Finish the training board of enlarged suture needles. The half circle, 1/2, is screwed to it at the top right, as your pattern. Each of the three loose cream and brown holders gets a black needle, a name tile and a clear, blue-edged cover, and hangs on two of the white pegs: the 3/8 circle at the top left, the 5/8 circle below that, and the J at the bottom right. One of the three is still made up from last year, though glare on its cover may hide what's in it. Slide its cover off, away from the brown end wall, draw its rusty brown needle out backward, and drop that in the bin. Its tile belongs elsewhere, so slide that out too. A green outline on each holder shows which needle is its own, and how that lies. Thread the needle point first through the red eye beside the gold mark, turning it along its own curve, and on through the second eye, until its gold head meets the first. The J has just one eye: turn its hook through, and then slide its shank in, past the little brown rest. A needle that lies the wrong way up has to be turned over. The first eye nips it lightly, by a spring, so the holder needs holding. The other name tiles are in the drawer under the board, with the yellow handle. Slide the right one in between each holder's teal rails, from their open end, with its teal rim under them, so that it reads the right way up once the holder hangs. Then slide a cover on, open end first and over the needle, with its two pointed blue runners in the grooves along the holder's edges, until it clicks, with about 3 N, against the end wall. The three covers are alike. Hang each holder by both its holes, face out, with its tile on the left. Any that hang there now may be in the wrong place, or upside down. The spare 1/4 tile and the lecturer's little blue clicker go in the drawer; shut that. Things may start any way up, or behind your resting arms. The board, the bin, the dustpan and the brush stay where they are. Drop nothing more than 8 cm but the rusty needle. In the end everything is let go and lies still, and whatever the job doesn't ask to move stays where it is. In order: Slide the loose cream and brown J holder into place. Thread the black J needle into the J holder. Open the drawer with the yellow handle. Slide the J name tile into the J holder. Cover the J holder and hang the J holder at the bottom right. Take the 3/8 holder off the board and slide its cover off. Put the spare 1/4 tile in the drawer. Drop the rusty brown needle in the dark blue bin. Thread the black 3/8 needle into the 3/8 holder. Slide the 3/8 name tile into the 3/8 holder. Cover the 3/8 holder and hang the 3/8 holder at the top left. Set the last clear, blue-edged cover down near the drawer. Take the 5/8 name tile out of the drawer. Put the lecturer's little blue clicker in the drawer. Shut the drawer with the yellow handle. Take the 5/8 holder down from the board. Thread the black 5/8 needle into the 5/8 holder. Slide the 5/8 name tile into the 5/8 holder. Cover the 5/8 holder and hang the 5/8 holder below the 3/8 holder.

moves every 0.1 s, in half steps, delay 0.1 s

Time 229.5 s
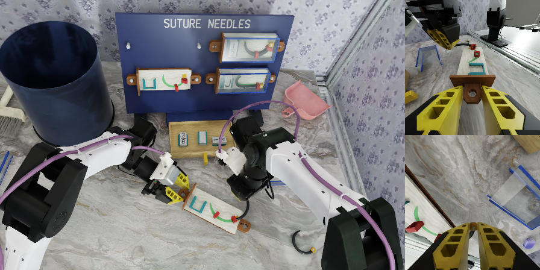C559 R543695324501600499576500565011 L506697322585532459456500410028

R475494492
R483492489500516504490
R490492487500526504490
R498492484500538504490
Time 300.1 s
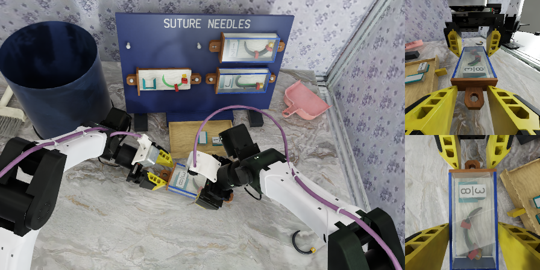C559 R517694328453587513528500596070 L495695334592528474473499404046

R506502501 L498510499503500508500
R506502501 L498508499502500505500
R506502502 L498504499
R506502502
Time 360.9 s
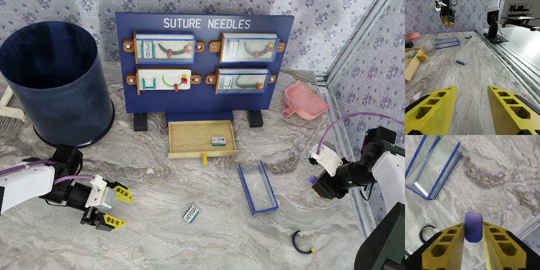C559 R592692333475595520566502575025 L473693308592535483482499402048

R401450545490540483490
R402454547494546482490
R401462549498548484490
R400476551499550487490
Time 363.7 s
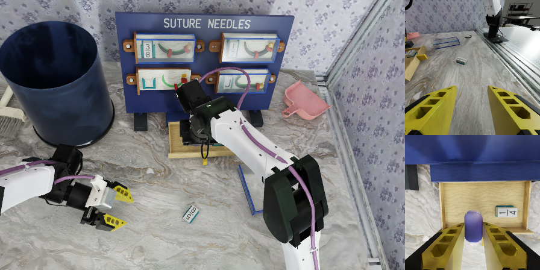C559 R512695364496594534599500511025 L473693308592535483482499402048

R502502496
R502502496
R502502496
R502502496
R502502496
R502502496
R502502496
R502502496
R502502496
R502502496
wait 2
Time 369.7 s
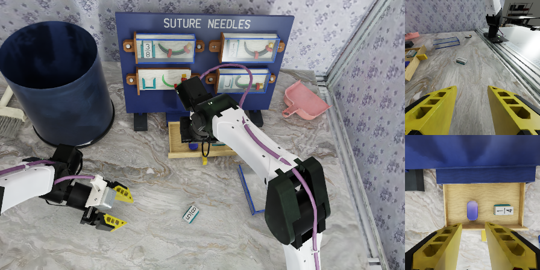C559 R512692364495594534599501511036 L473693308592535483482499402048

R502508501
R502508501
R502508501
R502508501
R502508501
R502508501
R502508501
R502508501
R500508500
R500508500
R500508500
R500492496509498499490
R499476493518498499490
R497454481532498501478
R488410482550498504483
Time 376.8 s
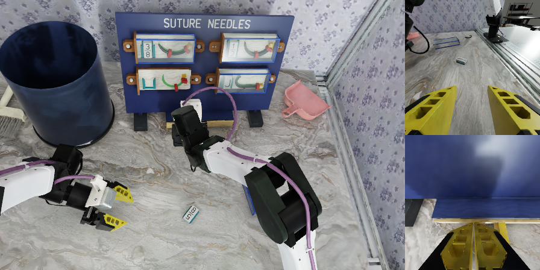C559 R506704380490566575599501512000 L473693308592535483482499402048

R505494483
R505494483
R505494483
R505492483
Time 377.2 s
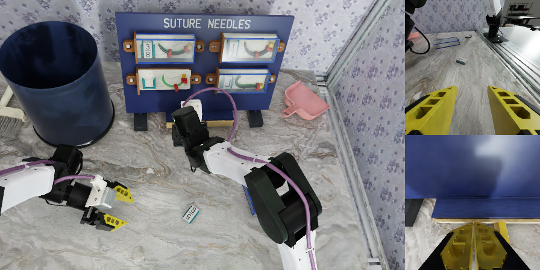C559 R506705380490566575599501512000 L473693308592535483482499402048

R505490489
R505492493
R507490483497502497514
R511488470493502495510
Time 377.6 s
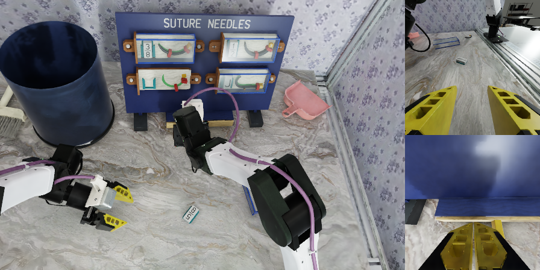C559 R506702379490565576599502512002 L473693308592535483482499402048

R515472454493502495523
R513458443492502494514
R508458440493502495519
R505466443492502494511
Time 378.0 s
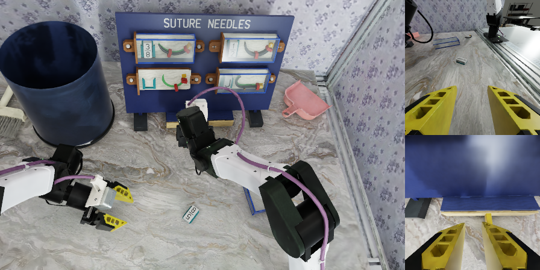C559 R508693373490564576599502511030 L473693308592535483482499402048

R505488452490502493510
R507506462490502493505
R507520473490502493500
R507524479490502493500
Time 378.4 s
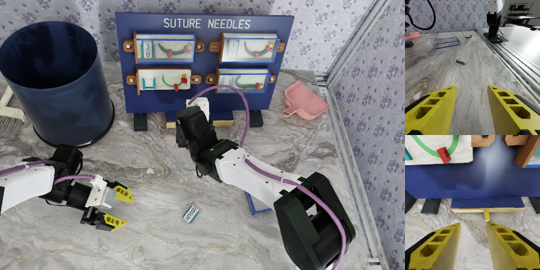C559 R508688370490563577599502511040 L473693308592535483482499402048

R503522484490502493500
R503520484491500496500
R502518486491500496500
R499516487493500497500
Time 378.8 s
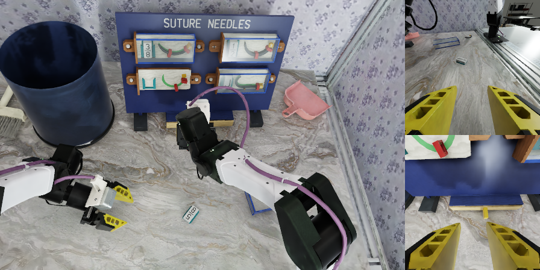C559 R509689369491565576599502511040 L473693308592535483482499402048

R498514488493500497500
R498512490
R500508496
hold
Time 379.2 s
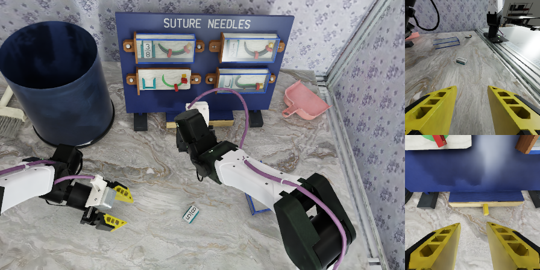C559 R509690367491567574599501511040 L473693308592535483482499402048

hold
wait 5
R499494508506498496500
R498486514511494494500
R499472523519480480500
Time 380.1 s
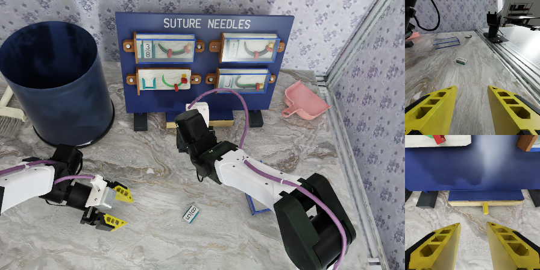C559 R509690367492567574599500511040 L473693308592535483482499402048

R497458532529468467500
R500446541537458448500
R505438545544452438500
R506434546546450428500
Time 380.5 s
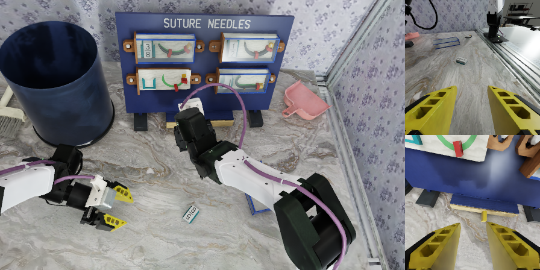C559 R508687370490562578595483525040 L473693308592535483482499402048

R509430545548450423500
R512426549550454419500
R515426547551456415500
R515426547550460413500
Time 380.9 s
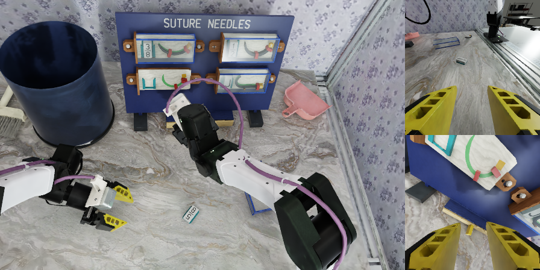C559 R507680375489550586573446541040 L473693308592535483482499402048

R514428545548464412500
R513436540545468415500
R512442538543474420500
R511452535536478431500
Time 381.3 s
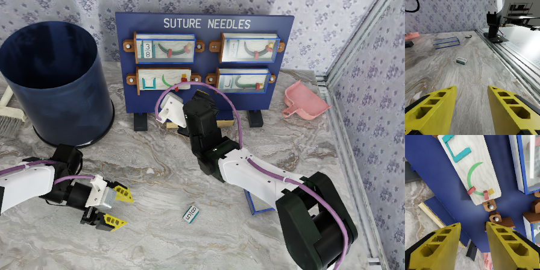C559 R508672380489538592535415539040 L473693308592535483482499402048

R510460533532484440500
R510474528525488452500
R509482525521490461500
R507490520515494474500
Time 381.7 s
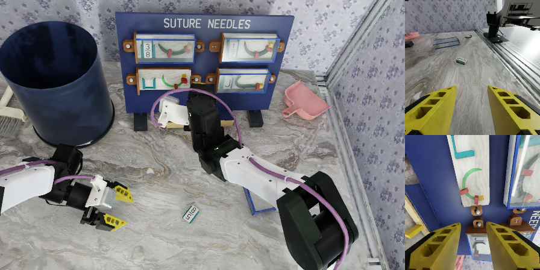C559 R509667382489529595506405530040 L473693308592535483482499402048

R506496518511498485500
R505500515508500492500
R505502515506500496500
R505502515507500499500
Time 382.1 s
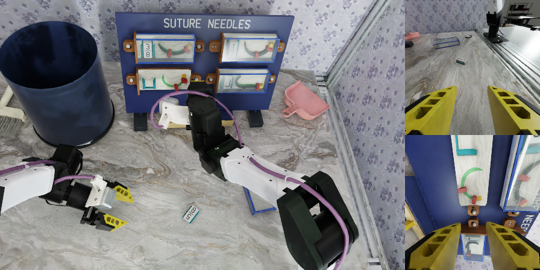C559 R509665383489528595497404527040 L473693308592535483482499402048

R505502515506500501500
R503502514
R502502510
R499498506
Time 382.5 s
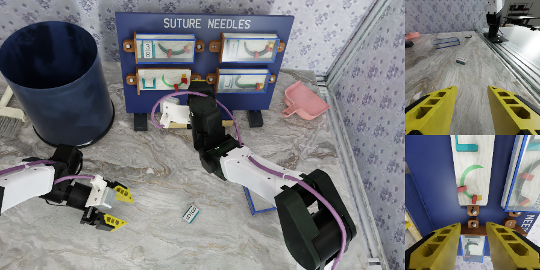C559 R510666384490526596497403526040 L473693308592535483482499402048

R497494503
R497496501
hold
hold
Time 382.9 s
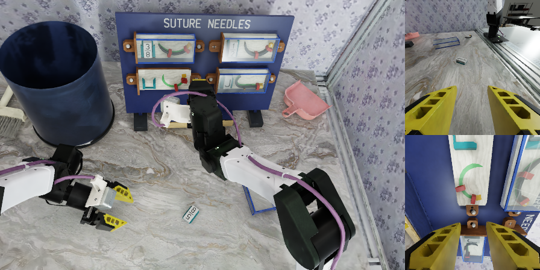C559 R510666385490525596497403525040 L473693308592535483482499402048

hold
R496504514
R497508527
R498512540
R498516545
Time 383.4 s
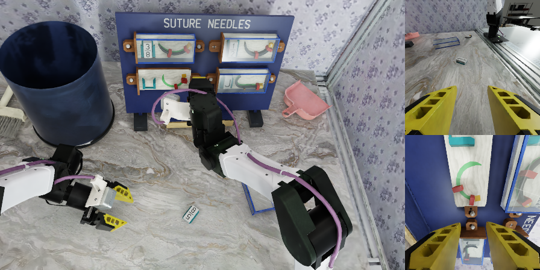C559 R510666388491524597498403524040 L473693308592535483482499402048

R496514535
R494510525
R493508512
R492506503
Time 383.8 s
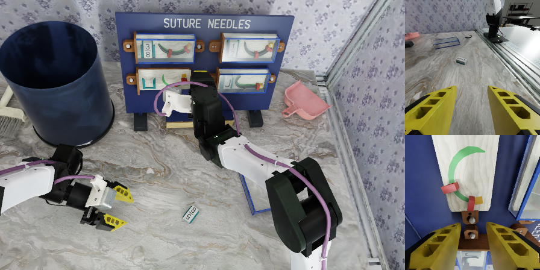C559 R511667394491523597499403523040 L473693308592535483482499402048

R492508499
R493510497
R494510498
R494510498
